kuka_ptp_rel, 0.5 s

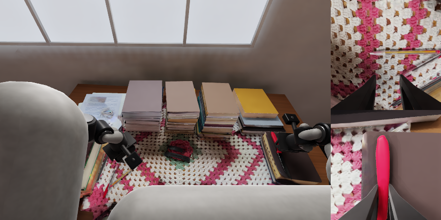R joints 20 41 25 -118 41 72 -2, 429 -415 82, 43 -5 -90, -12 -99 -1, 12. L joints -25 73 -54 -120 -39 -9 -59, 364 207 94, -3 -10 -99, -67 74 -5, 30. Torso joints 720. Base. Camera 61 61 672, 69 0 -72, 0 -100 0

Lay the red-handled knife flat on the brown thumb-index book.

R: PTP_REL {A1 -0.78, A2 0.01, A3 -0.96, A4 1.11, A5 -0.54, A6 -0.97, A7 -0.15}
R: GRIP(28.1)
L: PTP_REL {A1 -1.08, A2 -2.67, A3 1.25, A4 4.48, A5 -10.79, A6 -19.73, A7 1.58}
L: GRIP(29.8)
